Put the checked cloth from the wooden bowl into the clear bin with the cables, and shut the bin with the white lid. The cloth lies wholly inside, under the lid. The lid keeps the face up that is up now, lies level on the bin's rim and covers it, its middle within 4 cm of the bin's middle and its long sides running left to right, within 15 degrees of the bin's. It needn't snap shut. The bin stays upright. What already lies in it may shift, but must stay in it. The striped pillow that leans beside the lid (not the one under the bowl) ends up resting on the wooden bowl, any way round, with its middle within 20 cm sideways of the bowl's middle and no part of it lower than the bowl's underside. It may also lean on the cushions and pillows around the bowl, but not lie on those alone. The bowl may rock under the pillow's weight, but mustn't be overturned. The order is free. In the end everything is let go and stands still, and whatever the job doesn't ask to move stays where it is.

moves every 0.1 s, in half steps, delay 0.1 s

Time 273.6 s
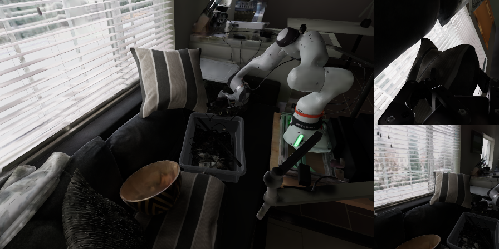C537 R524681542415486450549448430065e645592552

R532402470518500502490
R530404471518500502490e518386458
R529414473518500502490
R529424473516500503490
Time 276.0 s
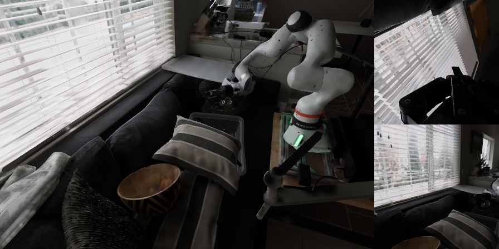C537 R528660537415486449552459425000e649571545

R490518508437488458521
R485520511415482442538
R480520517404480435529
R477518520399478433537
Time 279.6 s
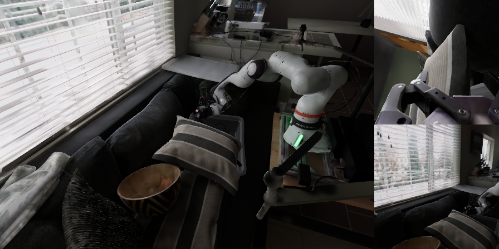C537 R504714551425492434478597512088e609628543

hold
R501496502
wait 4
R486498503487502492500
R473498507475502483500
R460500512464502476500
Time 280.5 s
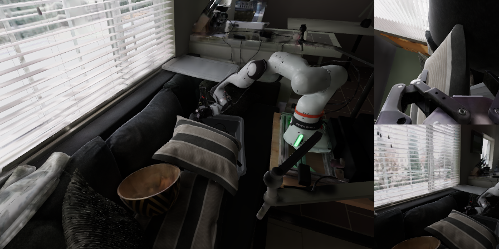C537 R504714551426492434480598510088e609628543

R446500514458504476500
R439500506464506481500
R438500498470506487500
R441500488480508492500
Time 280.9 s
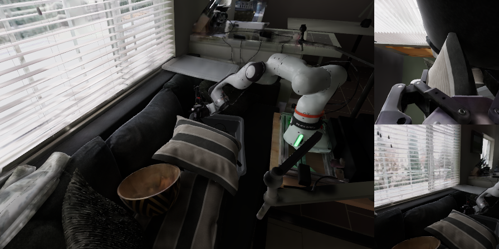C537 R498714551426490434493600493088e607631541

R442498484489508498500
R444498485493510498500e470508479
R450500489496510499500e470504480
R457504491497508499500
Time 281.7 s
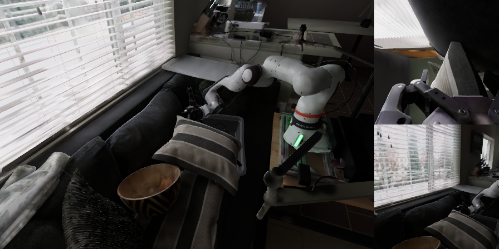C537 R488712543426487434495599486088e600633536

R475504502499508498500
R473504501501508497500
R473506503501508497500
R477506506501510497460
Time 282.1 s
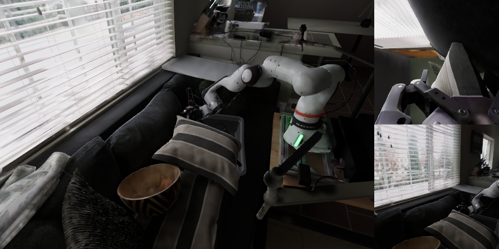C537 R486712542426487434495599486088e600633535

R480506509499510498460e487494494
R485504511499510498460e490494495
R486504509501508497460
R487498506502506499460
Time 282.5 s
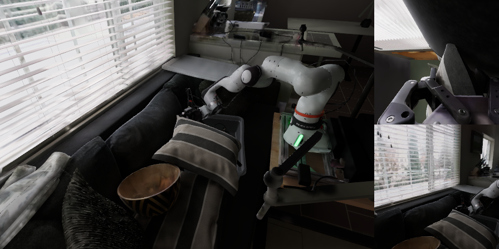C537 R485713542425487435496599485064e599633535

R487496506502506499460
R487496506502506499460
R489496506502504499460
R493498504500504500460
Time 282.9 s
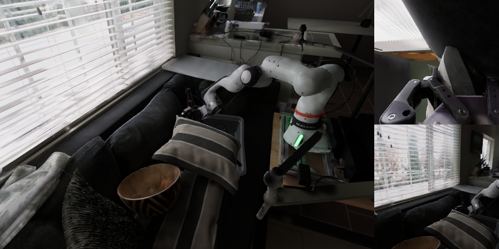C537 R485712543424487436495599486059e598633534

R494500502
R498502501
R498504501
R500504500
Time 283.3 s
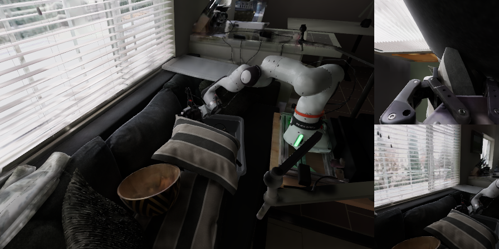C537 R484712543424487437495599486059e598632534

R500504500
R500504500
R500504500
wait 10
R500502500
R500500500499500496490
R498496501496498493490
R498492501492498490490
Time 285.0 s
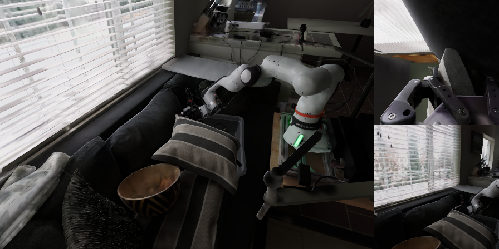C537 R484712543423487438495599485058e598631535

R496488501489496485490
R496482501484496484490
R496478501483494482490
R496472501482494483490
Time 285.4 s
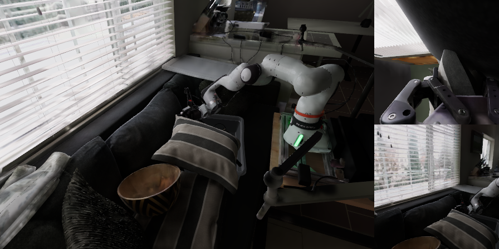C537 R483712544422489438501598482058e598630535

R496468501481494481490
R497462499479492482490
R499458498479492482490
R499452498478492484490e485456501
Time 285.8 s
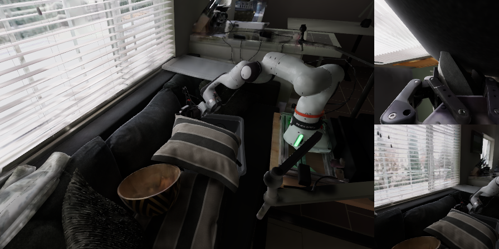C537 R482710544422492438509597476057e597626536

R501450496478492484490e487452500
R504446494478492484490
R506444494476490485490
R508444497477492487490
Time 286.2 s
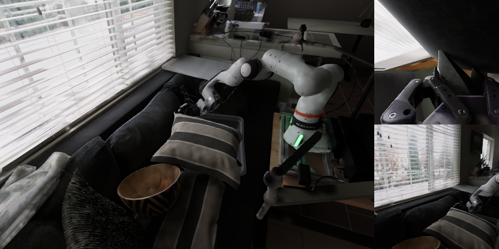C537 R481707545422494438516594471055e596622536

R508452497480492490490
R508458497482494491490
R508464497485494494460
R508466497486494496460
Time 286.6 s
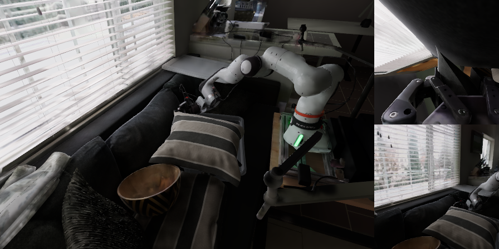C537 R481704545422496437521592468053e595618536

R508466497485494499460
R508468497485494499490
R508466497485494501490
R506466498485494501490
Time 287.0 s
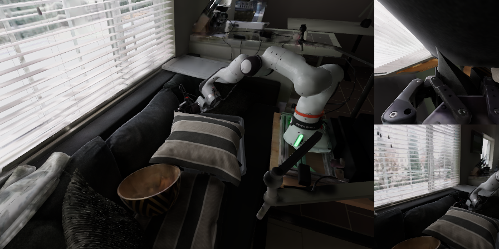C537 R481705545422496437522592467053e595617536

R505466496488494502490
R505472496490494501490
R505480496494496502490
R505490496
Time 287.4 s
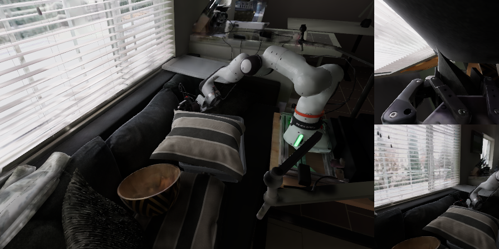C537 R482701545423494436524590463053e595616536

R503498497
R501502497
hold
hold
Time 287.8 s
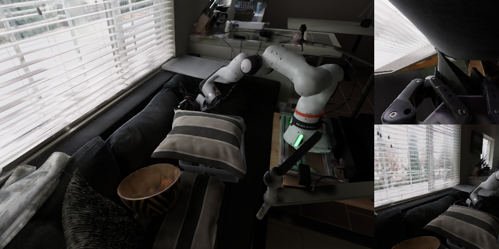C537 R482700544424493436524590462053e595616537

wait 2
R500498500
R500494500
R500482500
R501472502
R501456502
R503442501501502502490
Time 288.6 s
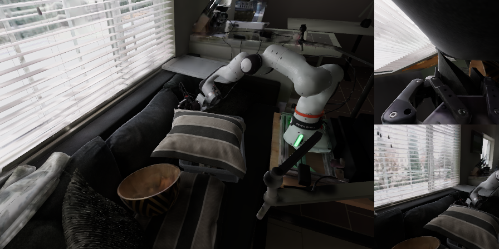C537 R482698544424493436523590462053e595614537

R505430503
R507422502500504500490
R507416502
R506414498500506500490
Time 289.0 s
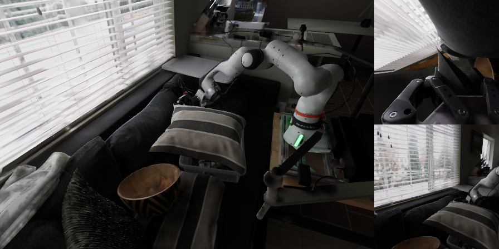C537 R481690545424492436523590462053e595606537

R500416487502508499490
R492420477501510497490
R481432462501512497490
R470444449503512497490
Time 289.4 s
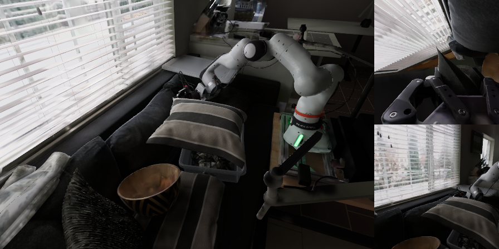C537 R480677544423491437521589461053e596595536

R464462436504512499490
R457476430504512499490
R454488427505514496490
R450494426505514496490
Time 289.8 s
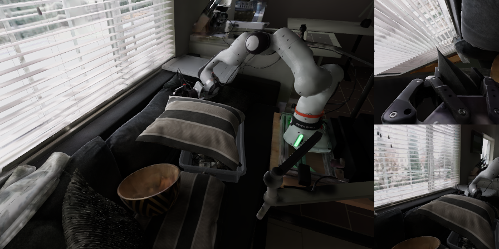C537 R474671535420490441519589459053e595587534

R448494427505512496490
R449494429506512498490
R447492431506512498490
R446492434506512498490
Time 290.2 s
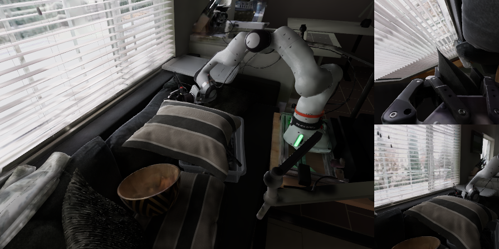C537 R467670523416491446517589458053e592583530

R446490434506512498490
R444490434506512498490
R444488434506510498490
R444488434506510498490
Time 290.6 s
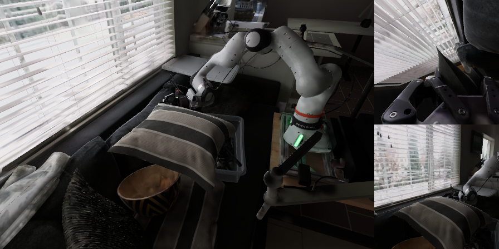C537 R460670512413491451515589457053e589582526

R444488434506510498490
R442488435504512499490
R443496439504510501490
R447504442504510501490
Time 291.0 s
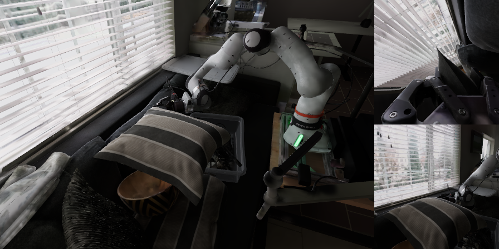C537 R452669501411492455514589457053e585582522

R459506465504506501490
R461518477504506501490
R462524487503506501490
R461524496503506501490
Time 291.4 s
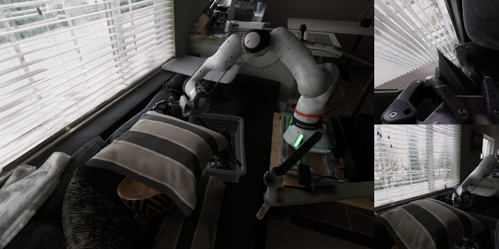C537 R449670493410493456514589457053e582582519

R459526497501506502490
R460526499501506504490
R460524501
R463520502
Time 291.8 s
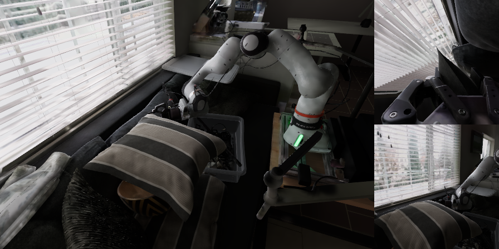C537 R448674491410493457514589457053e581585518

R463518504
R464518506
R466516505
R468514505
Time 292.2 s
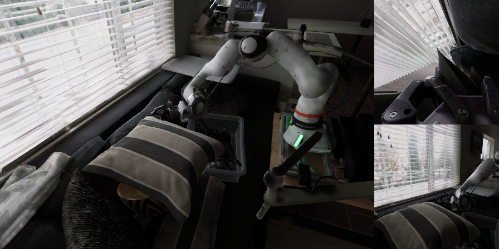C537 R446676490410493458513589457053e580588518

R468512505
R470508506
R471506508
R473504507
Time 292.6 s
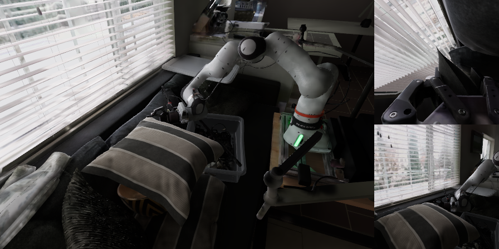C537 R446678490410493458513589457053e579590518

R473504507
R475504506
R475504506
R477502506
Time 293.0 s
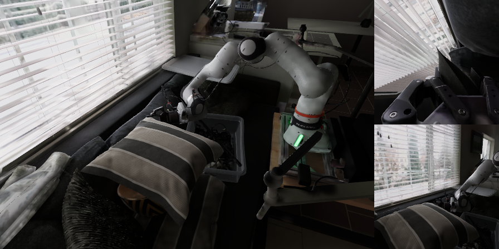C537 R445678490409493458513589457053e579591518

R483500506
R491500503
R497500503
hold
